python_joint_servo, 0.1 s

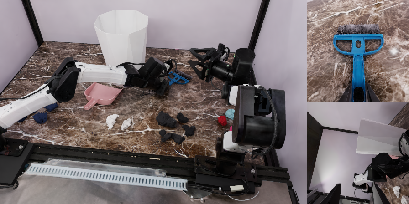R joints 0 58 20 45 -61 88, 274 -266 269, 53 85 6, 14 -1 -99, 49. L joints -59 164 142 -20 -19 -14, 410 -168 14, 64 -44 -63, -57 -82 -1, 18. Camera -486 -221 767, 72 9 -69, 12 -99 0
right.servo_j([0.006, 1.016, 0.352, 0.782, -1.066, 1.540])
right.gripper.move(0.049)
left.servo_j([-1.029, 2.861, 2.484, -0.352, -0.335, -0.249])
left.gripper.move(0.018)

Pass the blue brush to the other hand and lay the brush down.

right.servo_j([0.004, 1.023, 0.354, 0.786, -1.072, 1.540])
right.gripper.move(0.050)
left.servo_j([-1.030, 2.856, 2.492, -0.370, -0.331, -0.256])
left.gripper.move(0.050)
